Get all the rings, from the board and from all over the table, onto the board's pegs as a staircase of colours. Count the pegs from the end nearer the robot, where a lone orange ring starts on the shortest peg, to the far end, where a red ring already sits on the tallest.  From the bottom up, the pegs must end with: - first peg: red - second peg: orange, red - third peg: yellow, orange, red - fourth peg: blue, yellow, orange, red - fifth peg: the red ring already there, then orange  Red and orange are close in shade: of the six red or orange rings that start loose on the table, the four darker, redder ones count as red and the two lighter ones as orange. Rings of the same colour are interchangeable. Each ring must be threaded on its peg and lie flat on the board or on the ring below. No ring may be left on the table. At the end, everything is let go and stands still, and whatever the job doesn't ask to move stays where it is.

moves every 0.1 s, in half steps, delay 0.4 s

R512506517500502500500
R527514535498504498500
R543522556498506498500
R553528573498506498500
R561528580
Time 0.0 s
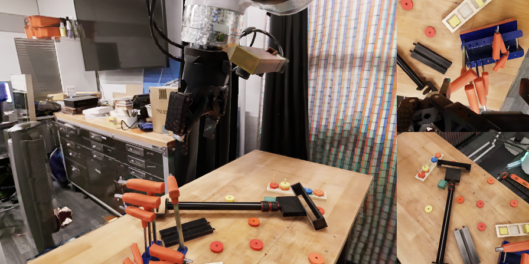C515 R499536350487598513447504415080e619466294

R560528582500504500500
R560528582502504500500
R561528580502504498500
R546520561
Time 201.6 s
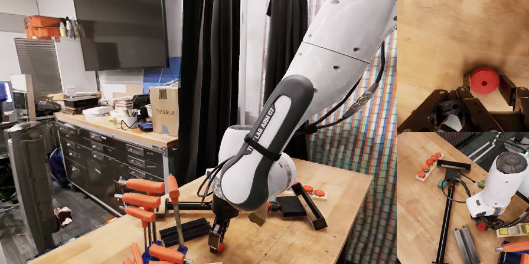C515 R511619386484598507462500408036e582473333

hold
R504478498
R508454499
R525416508
R542384518
R559390534
R570408545
R573432551
R556460540
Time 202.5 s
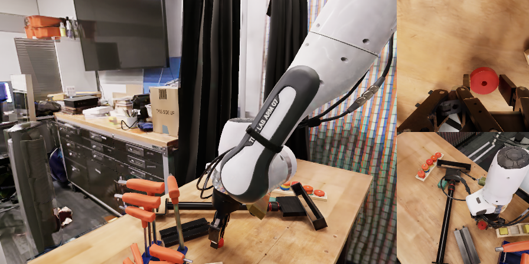C515 R512613387485599506461500408036e586471330

R552478543
R551488551
R558492562
R547494555
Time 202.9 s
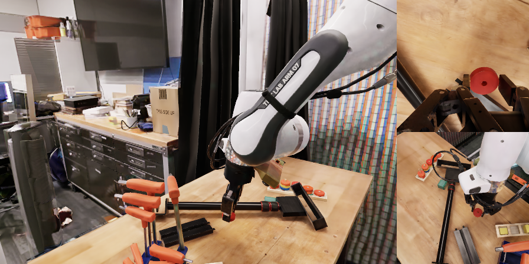C515 R521599394485599507460501408036e595466321

R546494561
R544496567
R549496575
R538500566
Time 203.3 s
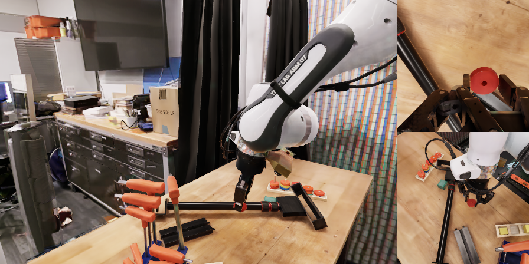C515 R529596399485599507460501408036e598466320

R539504570
R539508574
R546510583
R535510572
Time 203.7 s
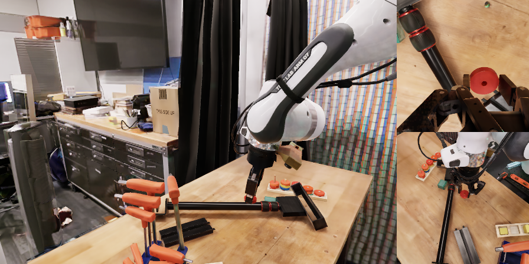C515 R539595408485599508460501408036e600466321

R539510576
R541510578
R546510587
R537512576
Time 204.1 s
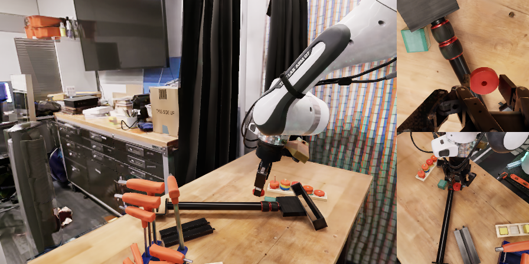C515 R546594416485599508460501408036e600466323

R539512578
R542514580
R548512587
R539512576
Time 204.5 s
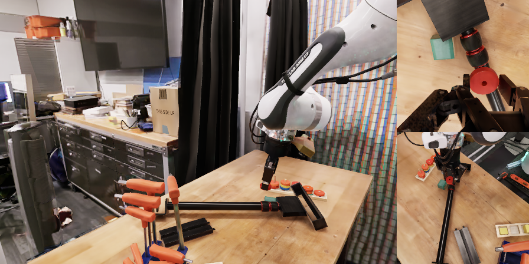C515 R554594424485599508460501408036e600467327

R541514578
R542516582
R550516589
R541516578
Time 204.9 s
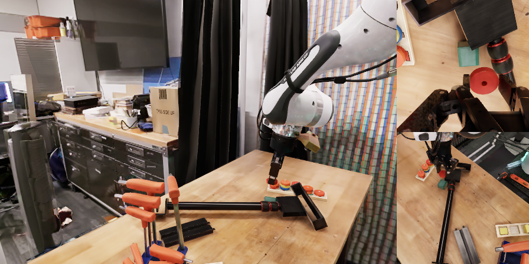C515 R563594434485599507460501408036e600469333

R542520580
R542522582
R546524587
R539524578
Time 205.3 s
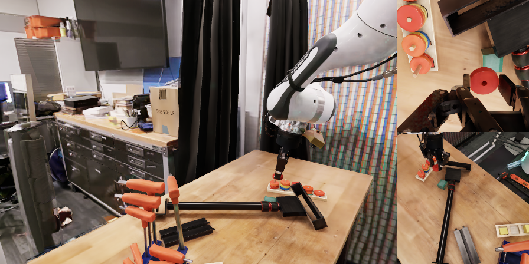C515 R571594443486599507460501408036e600471338

R531532569
R524538561
R519540554
R515538550
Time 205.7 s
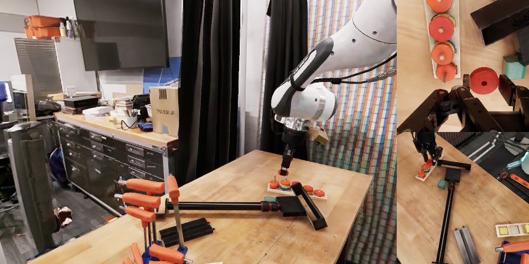C515 R578594452486599507460501408036e600473344

R512534545
R508528537
R503528530
R500530524
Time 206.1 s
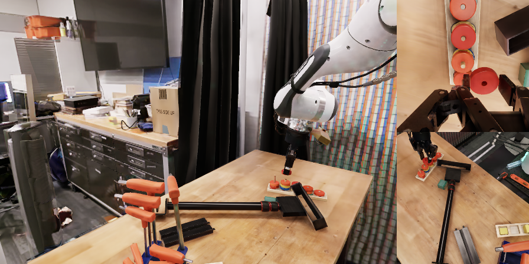C515 R583597458486599507460501408036e601476349

R498534522
R496536522
R498534522
R498528524
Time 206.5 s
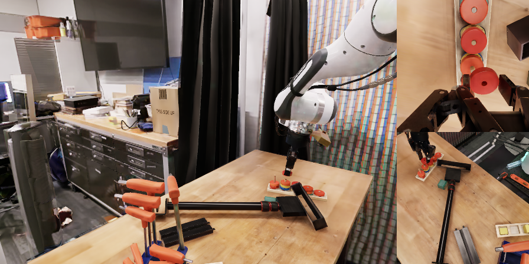C515 R585600460486599507460500408036e600478352

R497522526504496504490
R497518526504498504490
R497518526504498504490
R498518524504498504490
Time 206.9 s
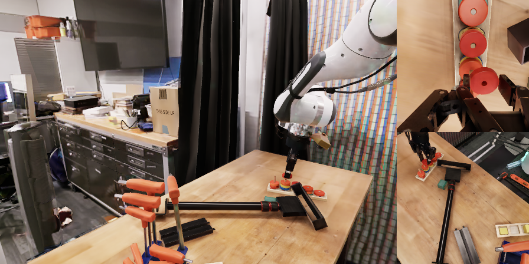C515 R585602460486599505460499408036e600479354

R498518522
R498514516
R497508510
R496500504
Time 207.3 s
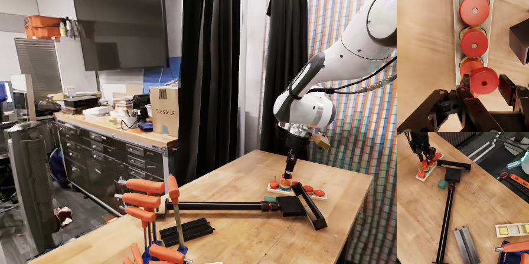C515 R585603461485599505460499408036e600480355

R496496500
R498494498
R500496496
R502496496
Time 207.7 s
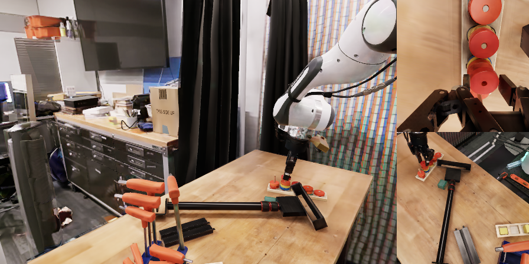C515 R585605463484599506461499408036e600481357

R502496496
R500496496
R500496496
R500496496
R500496496
R500498496
R501498494
R501500494
R501500494
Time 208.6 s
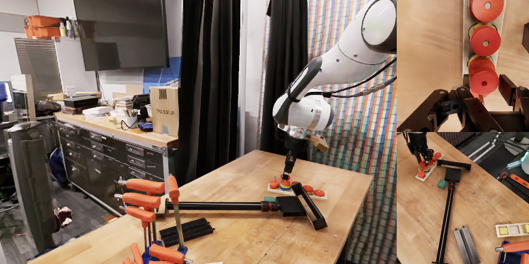C515 R584605464484598507461500408036e600482357

R501502494
R501502494
R500500496
hold
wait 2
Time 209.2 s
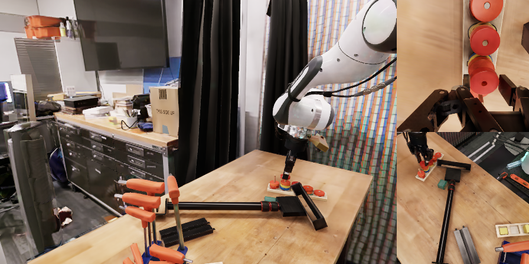C515 R584605463484598507461500408036e600481357

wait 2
R502502500
R504502500
R504504500
R504504500
R504506502
R504506502
R504506504
R504506504
R504506504
R504508504
R504508504
R501508506
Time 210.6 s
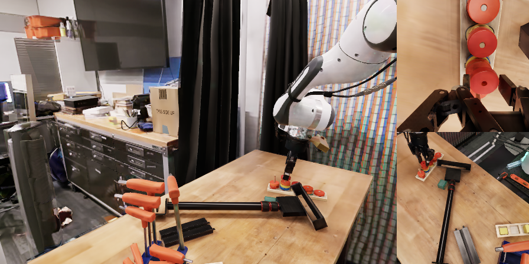C515 R585605462484598506461499408036e600481357

R501506506
R503506508
R503506508
R503508508
R503508506
R503508506
R502506504
R500506504
R498506504
R498504504
R495504506
R495504506
R497504506
R497504506
R499504506
R500504504
R500504504
R498506504
R498508504
R498510504
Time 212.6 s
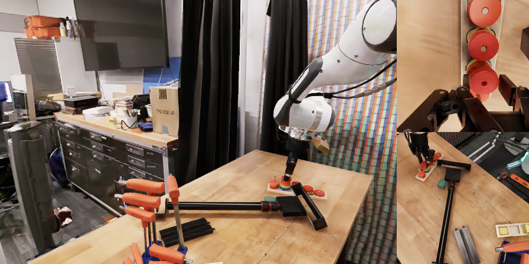C515 R585606463484599507461500408036e600481357

R498510504
R498510504
R498510504
R498510504
R498510502
R498510502
R498510502
R498510502
R498496502
R498484502
R498478502
R498472502
R498474500
R498480498
R499486494
R499492494
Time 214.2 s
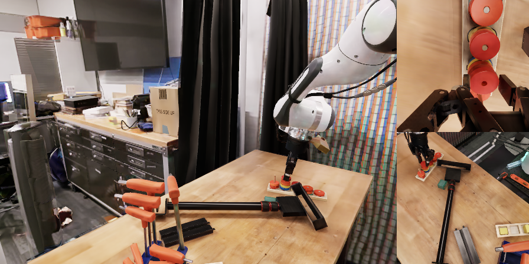C515 R585606463484598507461500408036e600482357

R499494494
R499496494
R499496494
R501494494
R500492496
R500492496
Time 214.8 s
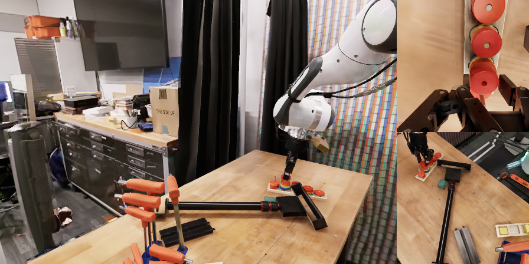C515 R585605464484598507461501408036e600482357

R500492496
R500492496
R500492496
R500492496
R500492496
R500494496
R500496496
hold
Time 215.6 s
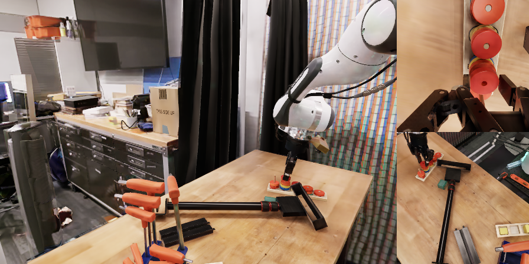C515 R585606464484598507461500408036e600482357

hold
hold
hold
R502504500
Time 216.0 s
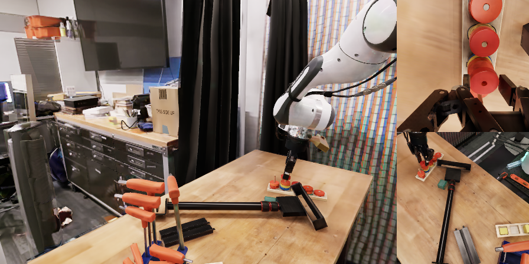C515 R585605463484598507461500408036e600481357

R502504500
R502506500
R502508500
R502508500
R500510500
R500510500
R500510500
R500510500
R498510502
R498510502
R500508504
R499504506
R501502506
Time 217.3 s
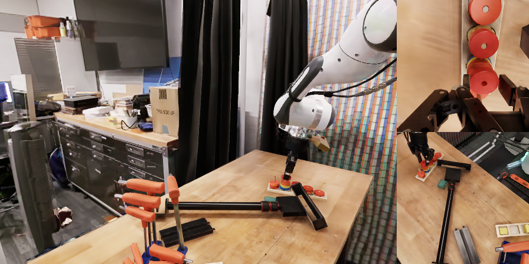C515 R585605463484598506461500408036e600481357

R501500506
R501502506
R502502504
R500502504
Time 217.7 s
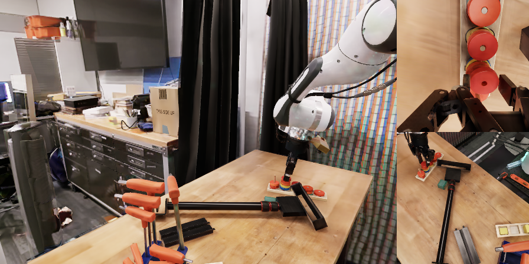C515 R585606462484599506461499408036e600482357

R500502504
R497502506
R497502506
R498504504
R500504504
R500504504
R502504502
R502504502
R502506502
R500506502
R500508502
R500510502
R500510502
R500510502
R500508500
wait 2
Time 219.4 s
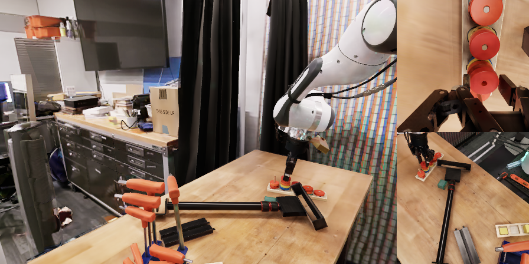C515 R585606463484599507461500408036e600482357

R500496502
R498496502
R498496502
R498496502
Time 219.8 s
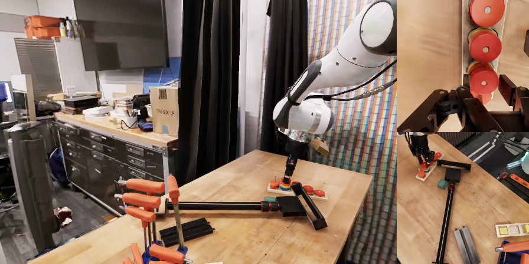C515 R585608463484599507461500408036e600482358

R498496502
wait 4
R500500498
R500502498
R500502498500498500517
R500502498500498500517
R500502498500498500517
R500502498500498500510
R502478498498498498500
R504454496497498494500
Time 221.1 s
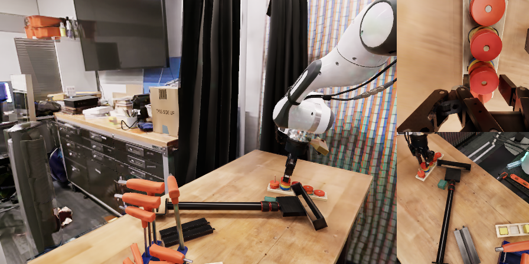C515 R585608463484598507461500408036e600482358

R519416490495498489500
R534386481492500483500
R547380474490502479500
R553386469490504477500
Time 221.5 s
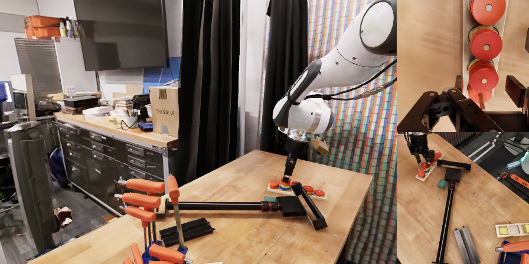C515 R585607464484598507461500408052e600482357

R547416470490504477500
R539442472490504479500
R526472478492504483500
R517490486493504487500
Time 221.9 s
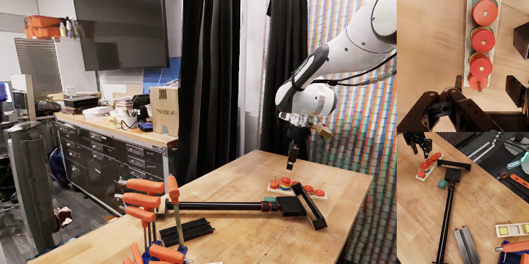C515 R589592463489599505463500407052e601478352

R511500491495504489500
R511500493495504491500
R511500493497504492500
R511500495497504492500
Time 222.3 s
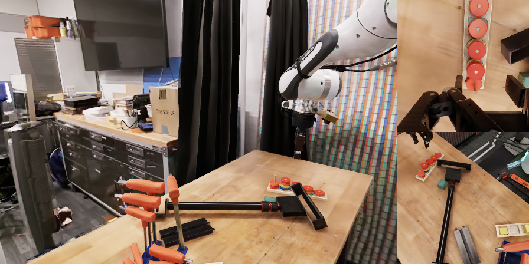C515 R593583461496600502463500407052e602475348

R506500497497504494500
hold
hold
hold
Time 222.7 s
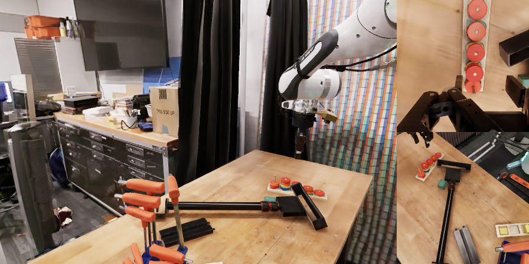C515 R594583460498600501463500407052e602475347

R502502502
hold
hold
hold
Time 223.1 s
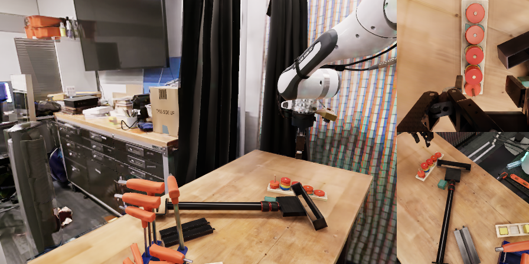C515 R594582459500600500461500408052e602475347

hold
hold
hold
hold
hold
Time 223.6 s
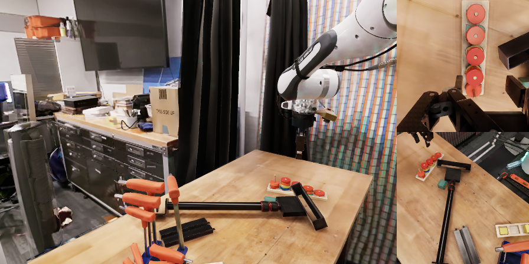C515 R594583459500600500461500408052e602475348

hold
hold
hold
hold
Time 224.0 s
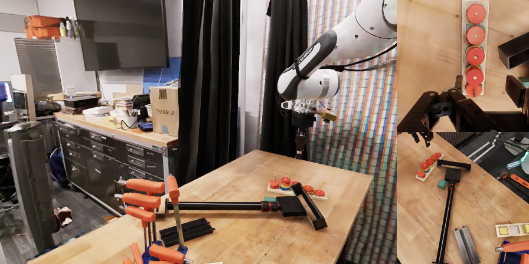C515 R594583460500600500461500408052e602475348

hold
hold
hold
hold
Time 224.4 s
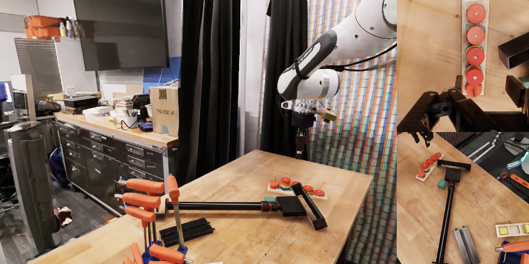C515 R594583460500600500461500408052e602475348

done
